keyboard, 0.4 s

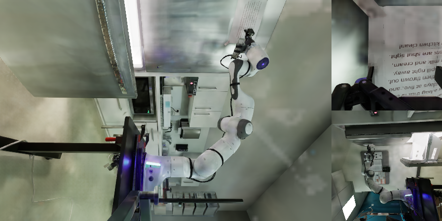R 431 -562 -1036, 72 0 -69, 69 -1 72, 87. Camera 131, -11 0 -99, 0 -100 0

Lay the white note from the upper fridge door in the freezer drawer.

> a8 r1 s10 x1
